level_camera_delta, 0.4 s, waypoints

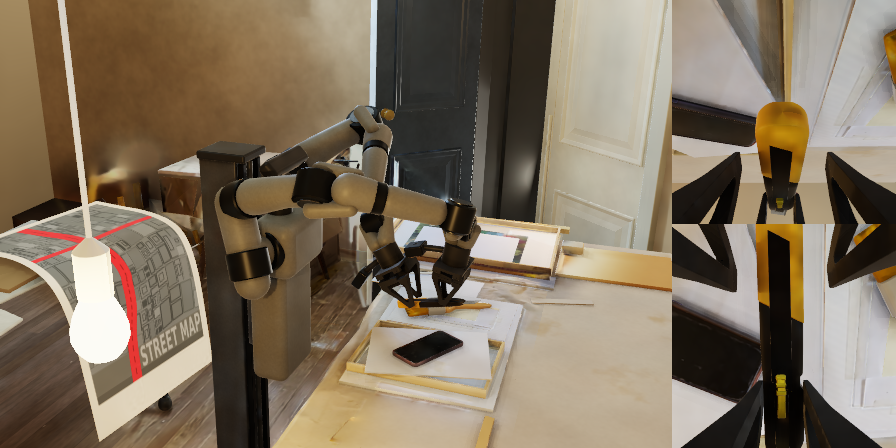R 238 722 1511, -15 98 8, 42 -1 91, 24. L 172 736 1541, 50 84 -21, 38 0 92, 53. Base. Camera 834, 0 34 94, 100 0 0

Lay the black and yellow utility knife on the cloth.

R500500500500500500476 L475484514500501500501 B500500500
